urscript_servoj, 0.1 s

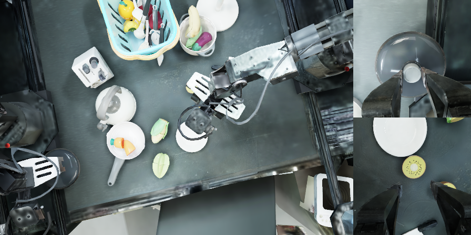R joints 6 7 25 13 46 -44, -73 -77 85, -19 21 -96, 75 66 0, 40. L joints -53 -34 60 -7 54 37, -152 371 94, -17 -1 -99, -6 100 -1, 25. Camera -118 20 727, 5 -2 -100, -22 -97 0
servoj([0.1020, 0.1160, 0.4310, 0.2354, 0.7976, -0.7600]) # right
rq_move(108) # right
servoj([-0.9167, -0.5871, 1.0478, -0.1169, 0.9426, 0.6500]) # left
rq_move(162) # left

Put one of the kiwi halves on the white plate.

servoj([0.1033, 0.1353, 0.4264, 0.2397, 0.7929, -0.7705]) # right
rq_move(1) # right
servoj([-0.8753, -0.5920, 1.0129, -0.1153, 0.9858, 0.6541]) # left
rq_move(208) # left
